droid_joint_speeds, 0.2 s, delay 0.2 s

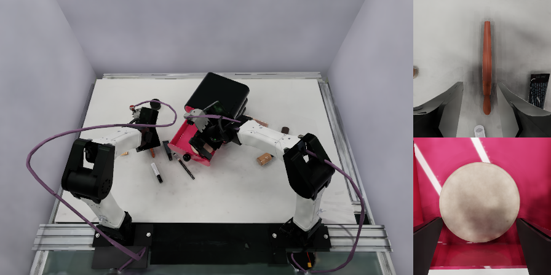R joints 42 108 78 -26 -12 -16, 321 16 93, 28 53 -80, 88 -48 -1, 88. L joints -15 99 54 -20 -20 -29, 354 262 34, 49 24 -84, 36 -93 -6, 43. Camera -163 1 959, 51 2 -86, 1 -100 -2

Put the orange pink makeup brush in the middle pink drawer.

[0.00, -0.14, 0.27, -0.42, 0.03, 0.05, 0.00, -0.01, 0.08, -0.04, 0.12, -0.02, 0.00, 0.50]
